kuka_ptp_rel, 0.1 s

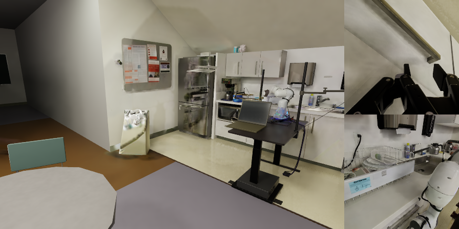R joints 47 83 3 -85 -129 157 128, 364 434 -397, 48 15 -87, -64 73 -22, 39. Camera -3007 -694 587, 71 67 -23, 69 -73 0

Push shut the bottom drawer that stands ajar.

PTP_REL {A1 0.19, A2 -1.75, A3 0.17, A4 -1.76, A5 0.49, A6 -0.41, A7 0.01}
GRIP(60.3)
